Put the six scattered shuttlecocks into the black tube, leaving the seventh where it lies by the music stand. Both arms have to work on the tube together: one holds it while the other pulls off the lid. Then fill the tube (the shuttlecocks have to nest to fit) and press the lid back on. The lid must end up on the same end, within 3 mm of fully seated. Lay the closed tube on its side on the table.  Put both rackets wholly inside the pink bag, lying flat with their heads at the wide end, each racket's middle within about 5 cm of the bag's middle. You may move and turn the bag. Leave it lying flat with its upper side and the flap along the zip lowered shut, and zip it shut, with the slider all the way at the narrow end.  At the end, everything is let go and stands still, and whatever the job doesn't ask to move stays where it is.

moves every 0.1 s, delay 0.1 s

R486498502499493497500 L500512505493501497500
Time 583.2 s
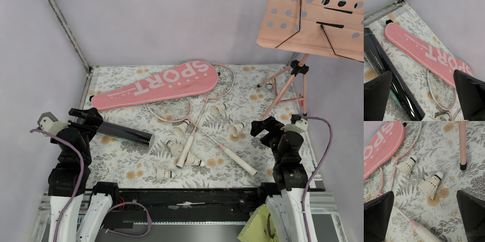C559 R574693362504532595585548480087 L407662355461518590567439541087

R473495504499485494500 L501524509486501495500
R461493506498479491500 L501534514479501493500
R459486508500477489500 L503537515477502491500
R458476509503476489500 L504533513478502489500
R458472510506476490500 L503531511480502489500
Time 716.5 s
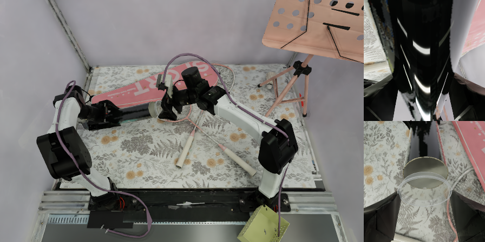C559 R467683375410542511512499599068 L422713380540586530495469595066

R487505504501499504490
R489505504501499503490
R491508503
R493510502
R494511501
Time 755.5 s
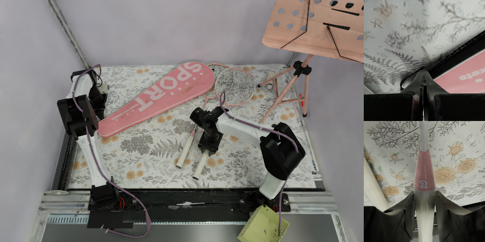C559 R522731347504600506592498460026 L393741397501600498600499499000

L514489485503499500500
L514488484504499500500
L515488486505499501500
L517489483505499501500
L519490482505499501500
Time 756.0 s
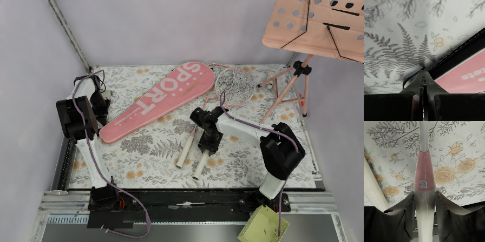C559 R522731347504600506592498460026 L399741387502600494600498498000

L520490482506499501500
L520491482506498501500
L521492482506498501500
L522493482506498501500
L523494482506498500500
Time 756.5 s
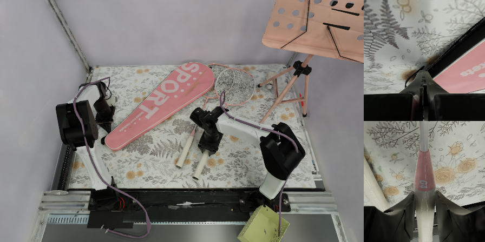C559 R522731347504600506592498460026 L406741378502600494600498498000

L523495481506498500500
L523495483506498500500
L523495483505498500500
L517495490505498500500
L516496491505498500500
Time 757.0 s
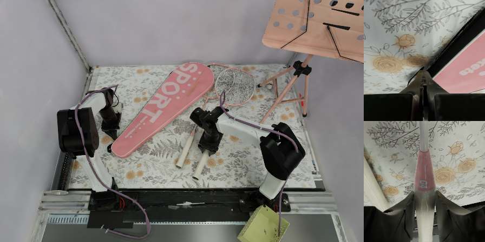C559 R522731347504600506592498460026 L414741369501600495600499498000

L514496492505498500500
L515496490504498500500
L512495494504499500500
L510496495504498500500
L508497496504498500500
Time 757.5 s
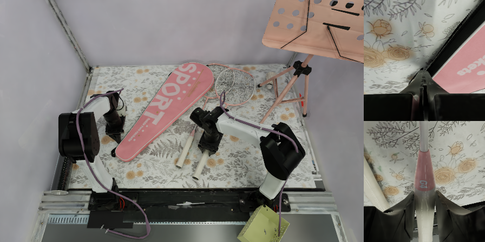C559 R522731347504600506592498460026 L419741366501600496600499498000

L509498494503498500500
L510497494503499499500
L510497494503499499500
L509497494503499499500
L508497496503499500500
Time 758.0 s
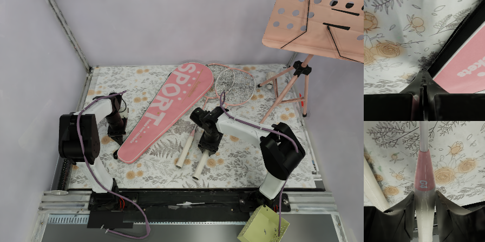C559 R522731347504600506592498460026 L421741363501600496600499498000

L506496498504499500500
L504496499504499500500
L502496500504499499500
L502496500503499499500
L502497500503499499500
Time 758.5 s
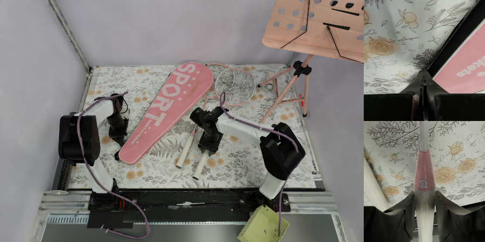C559 R522731347504600506592498460026 L422741362501600496600499498000

L501497500503499500500
L501498500
hold
hold
hold
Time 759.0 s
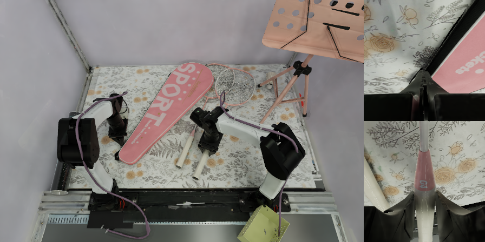C559 R522731347504600506592498460026 L423740362501600499600499499000

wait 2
R500509500499500500490 L491490504499500499500
R500518499498500501490 L482480509
R500525499 L482478510498502491500
R499528501498500502490 L485482509497505484500
R496528504 L495492501495508477500
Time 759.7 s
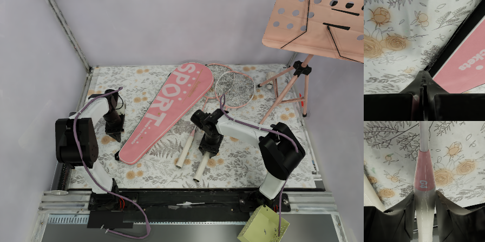C559 R523734345504600504592497460026 L419735366503600502600497501000

R495527505498500502490 L503500496492511473500
R496521504 L509501496493512471500
R498515503 L510500499494512470500
R499510502 L511498499496511470500
R499508501 L511497499496511469500
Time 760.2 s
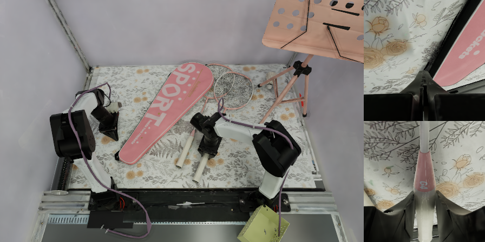C559 R521740346503600504592499461026 L419735367530595495595470494000

R500508500498501500530 L511496498496510468500
R500508500498501500530 L511495499496510468500
R501492499498501500528 L511494498497508470500
R502476500 L511493497497507472500
R503459501 L511492496497506474500
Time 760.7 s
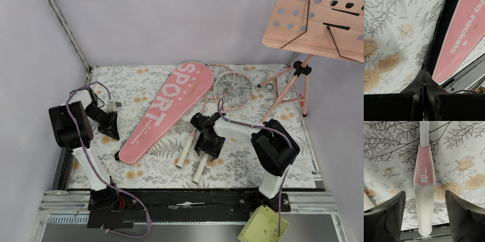C559 R522741345503600501592498461055 L422736367558581486580441487000

R500460503 L509492497498505480500
R508455504502496502500 L508494497497504480500
R519454502502493501500 L508495497497504479500
R527451501502490501500 L507497499497503477500
R532452503503486501500 L506503498497502481500
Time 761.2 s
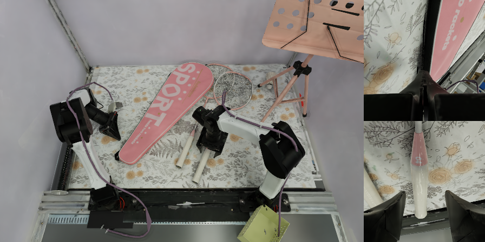C559 R524730346502600501593498463055 L424736367569570481568428484000

R537457502503483502500 L506507497497501485500
R540464501503481501500 L505509498498500489500
R542467501503480501500 L504505499499499491500
R542468500504478501500 L503502500499499492500
R540470500504478501500 L502499501499498493500
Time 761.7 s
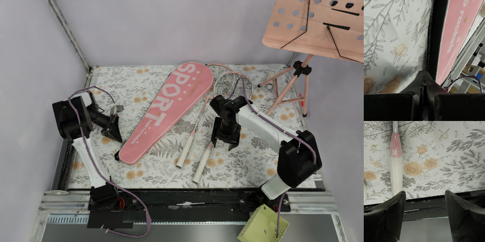C559 R538719349500600503598501479055 L425739366575562478560422483000

R541470500504478500492 L502498501499498494500
R541470500505477500492 L502498501499498494500
R539470501505478500494 L502498501499498494500
R539468503507477500479 L502498500498498495500
R538467503507477500479 L502497499498499496500
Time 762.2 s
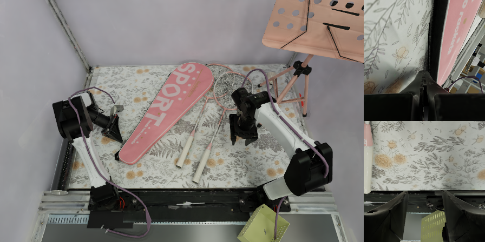C559 R554711350499600506600501501045 L425740366577560479558420483000

R536469503507478499485 L502496498
R526475501506483499500 L501496499
R521478500505485499473 L500498499
R517480500505486500473
R517479502505488500483
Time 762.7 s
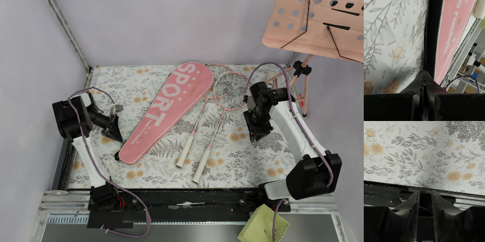C559 R566705352498600509598500521000 L426738366579557479555418485000

R515480502506490500500
R512481502506491500500
R510483501506493500500
R509483501506494500500
R508483502506495500500
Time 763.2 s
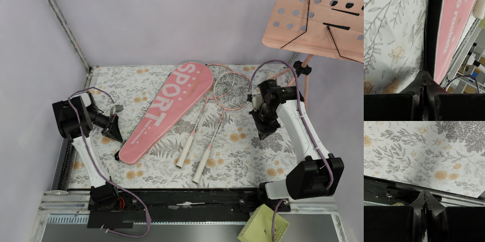C559 R571702352498599510595499530000 L426739366579557478555418485000

R507483502505495500500
R506484503505496501500
R504485502505497501500
R502487501505498501500
R500488501504499500500
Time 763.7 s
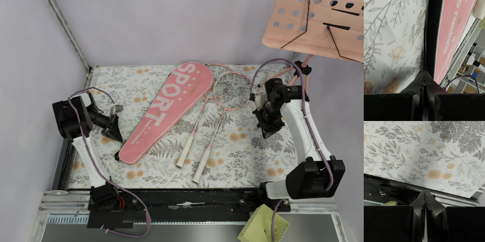C559 R574701353498599511594498534000 L426739366579557478555418485000

R499488502504499501500
R499488502505500500500
R499488502505500500500
R499490501504500500500
R499493500
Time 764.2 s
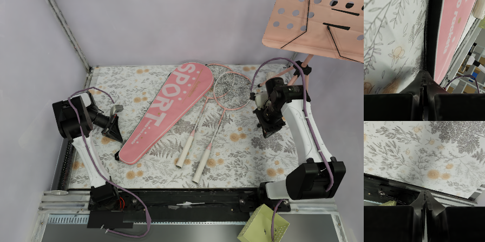C559 R574699353497599513594498535000 L426739366579557478555418485000

R499497500
hold
hold
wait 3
L510500497
L519500493
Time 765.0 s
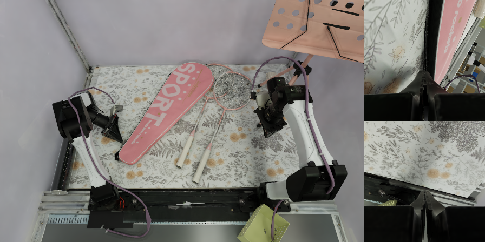C559 R574697352497599514594498535000 L426739366579558478555418485000

L525500490
L526496492
L520483500505499500500
L514475505507498500500
L512469506506497499500
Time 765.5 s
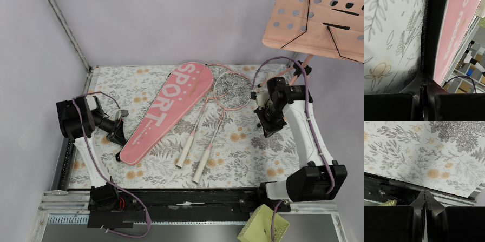C559 R574697352497599514594498535000 L431741361578557475556418488000

L513466502505498499500
L517465498503498498500
L520465494
L519471494500499497500
L515477495499498497500
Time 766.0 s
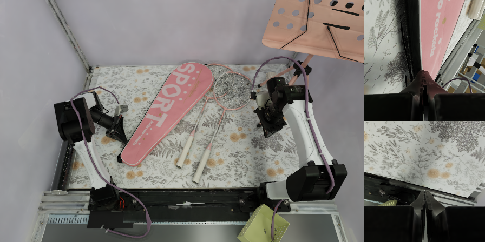C559 R574697352497599514594498535000 L433734362577560478558420484000

L511483497499498497500
L509485497499498497500
L509486497500499497500
L509486498500499497500
L508487498501499497500
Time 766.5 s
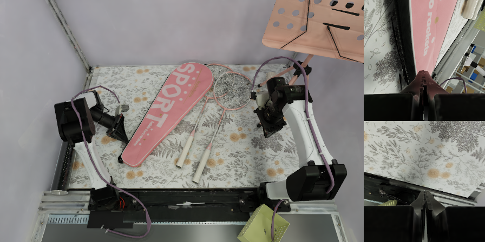C559 R574697352497599514594498535000 L435731361578559478557419485000

L506490499
L503495499
hold
L500502500
L499502500
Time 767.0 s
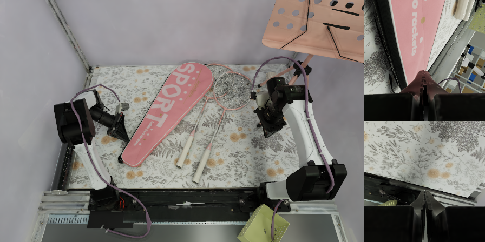C559 R574697352497599514594498535000 L437728361579557479556418485000

L499502500
L499502500
L499502500
L499502500
L499502500
L499502500
L499502500
L504511497500499501500
L508520495500498501500
L511527494500497501500
L513529498503497501500
L510527503505497501500
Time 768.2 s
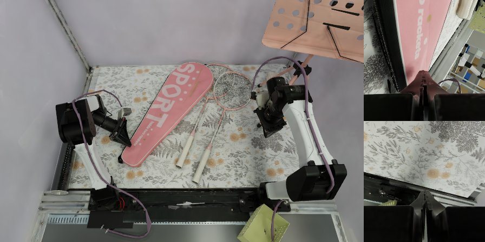C559 R574697353497599514594498535000 L439733357579556477556418490000

L508526506506497501500
L501529510509500503500
L497533513511502505500
L495533514512503506500
L494532514512504506500
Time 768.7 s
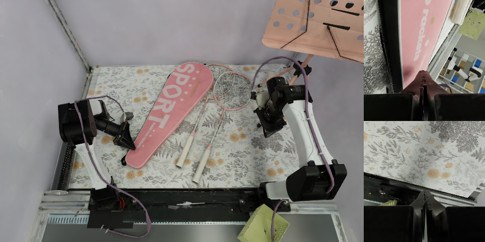C559 R574697353497599514594498535000 L443734354583551479552415499000

L495529513513504506500
L497526513513505506500
L498524512513505506514
L499521512513505507513
L499519512513505507525
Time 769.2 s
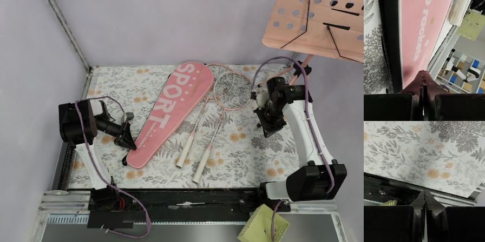C559 R574697353497599514594498535000 L445733354584550480551414501005

L498519512514506508515
L498519511514506508524
L498519511514506508516
L498518511514506508524
L497519510514506508516
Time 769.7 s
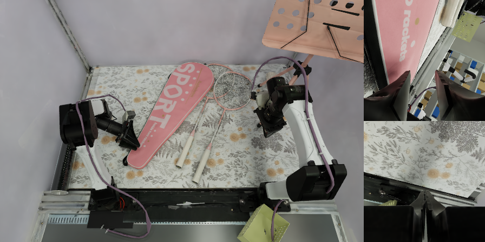C559 R574697353497599514594498535000 L448730354585549481550414501040

L496521510513506508525
L493525510513506508517
L492527510513506508512
L490530510513506509500
L490530510513506509500
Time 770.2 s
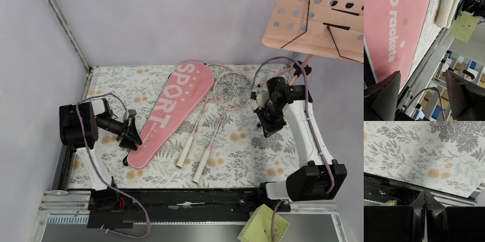C559 R574697353497599514594498535000 L449727355585549481550413501063

L490530510513507509500
L478526515513507509496
L467522519513507509500
L457513524513504509493
L450506526513501509500
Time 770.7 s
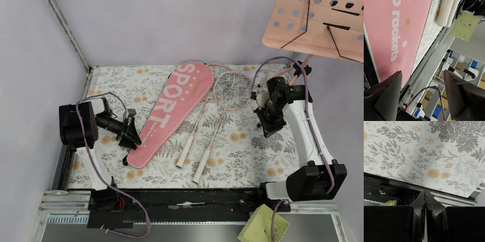C559 R574697353497599514594498535000 L447727356585550481551414500059

L459490519510493509500
L473473509506486507500
L488458501502481505500
L495447500501476505500
L506443498500475505500
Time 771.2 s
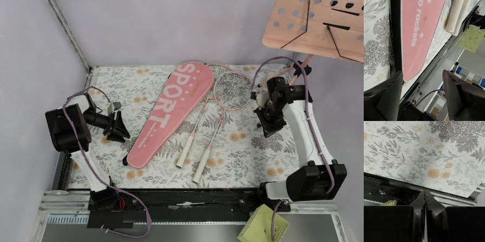C559 R574697353497599514594498535000 L434719362580560501560420499057

L516444496498474505500
L528460493497484507500
L536476492497493508500
L541490491496501509500
L528501496496501509500
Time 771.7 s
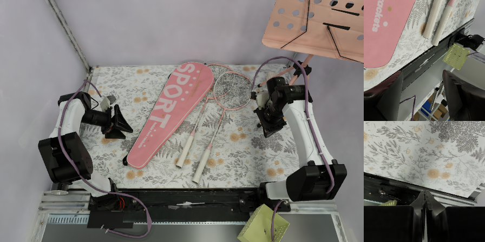C559 R574697353497599514594498535000 L443703358575565512564424509057

L524504497498502511500
L526505497500504512500
L533505493501507513500
L527504496502506511500
L525504497502505511500
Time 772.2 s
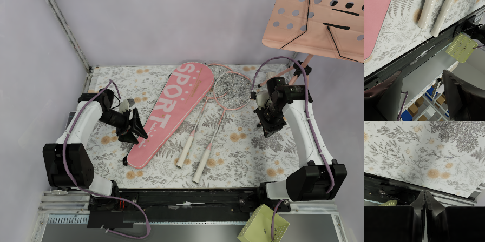C559 R574697353497599514594498535000 L460703349568573496574432505057

L526504499502505512500
L534503497503508513500
L529501501505507510500
L529502505506505509500
L531506506505505510500
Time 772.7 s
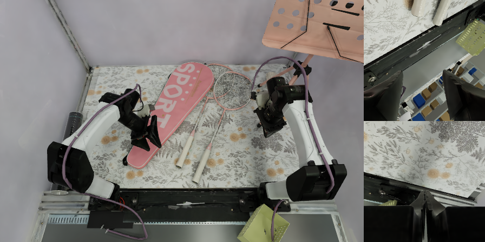C559 R574697353497599514594498535000 L471704341558580486581441498057

L538507504505507511500
L533506506505506509500
L532510508507505508500
L532514507509504507500
L539518505510506508500
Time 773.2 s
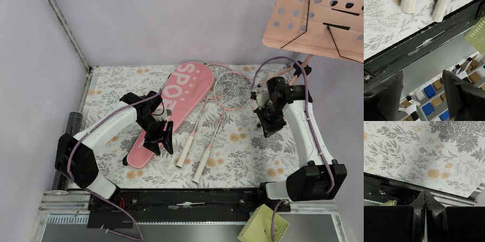C559 R574697353497599514594498535000 L481707337547586478586450489057

L535515507510505505500
L535518510511504504500
L536521511513504504500
L540523509514505504500
L537520509513505502500
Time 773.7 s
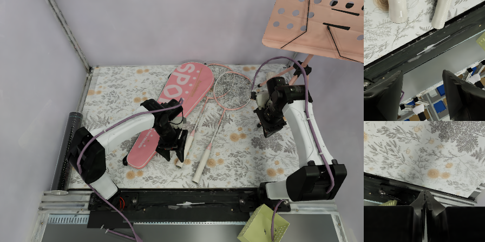C559 R574697353497599514594498535000 L491714331536590476588459477057

L534517512512504501495
L530514515512502500495
L530513515512502500500
L528512513511502499500
L526509512510502499500
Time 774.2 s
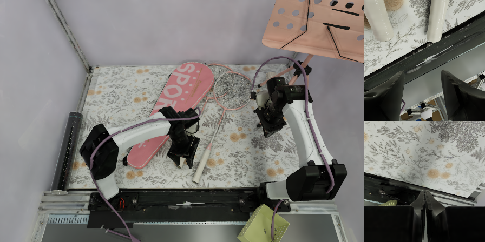C559 R574697353497599514594498535000 L499721328529593479588466468052

L523507514509500498500
L522506515509500498500
L521506513509500498500
L521506513509501498500
L521506513508501498500
